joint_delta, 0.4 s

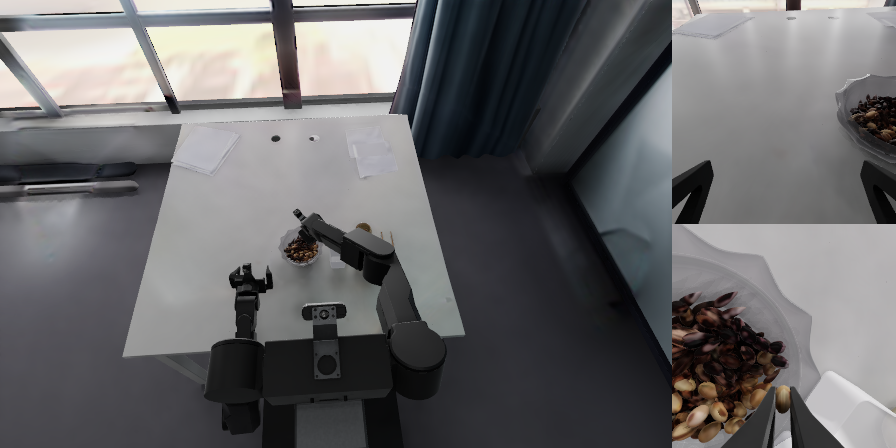R joints -64 -3 86 -39 -61 -9 63, 593 30 71, 26 -1 -96, 61 -78 17, 10. L joints -6 -8 4 107 7 -2 -32, 433 254 125, 94 0 -34, -1 -100 -3, 99. Camera -176 -9 1321, 55 -3 -83, -6 -100 0

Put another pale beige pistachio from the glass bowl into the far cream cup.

R495501498496499501500496
